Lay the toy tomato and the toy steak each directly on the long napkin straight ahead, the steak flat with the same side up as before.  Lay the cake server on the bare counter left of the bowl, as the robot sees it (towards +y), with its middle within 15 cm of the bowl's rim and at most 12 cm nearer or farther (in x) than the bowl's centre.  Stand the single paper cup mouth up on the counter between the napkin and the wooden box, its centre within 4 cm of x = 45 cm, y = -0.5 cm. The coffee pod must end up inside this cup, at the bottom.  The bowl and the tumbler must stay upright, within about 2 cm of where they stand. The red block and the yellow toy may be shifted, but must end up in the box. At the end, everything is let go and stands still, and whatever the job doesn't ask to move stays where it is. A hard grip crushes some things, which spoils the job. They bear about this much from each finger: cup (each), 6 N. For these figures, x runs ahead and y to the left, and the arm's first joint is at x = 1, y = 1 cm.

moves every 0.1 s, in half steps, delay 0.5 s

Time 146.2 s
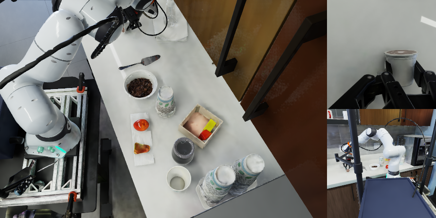C563 R449753501452588503445467577035e444636401

R494468490
R492474488
R492478488
R492478488
R492478488
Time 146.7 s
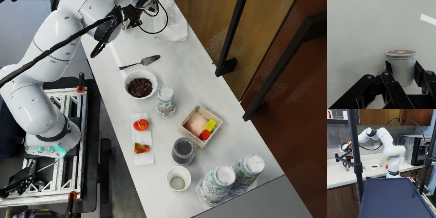C563 R450751503453588505444467576035e444635401

R492482488
R494488492
R496494494
hold
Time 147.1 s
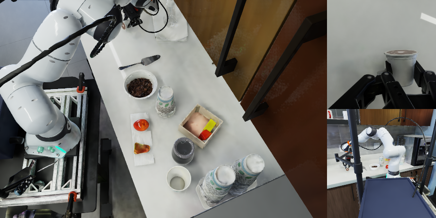C563 R451750503454589505444467576035e443634401

hold
hold
hold
R500500504
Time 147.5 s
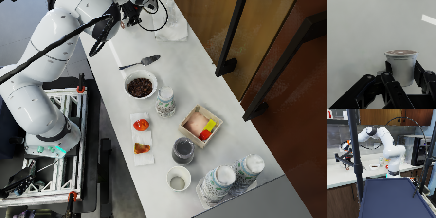C563 R450747502453588503444468577035e443632400

R498500504
R498500504
R498500504
R498500504
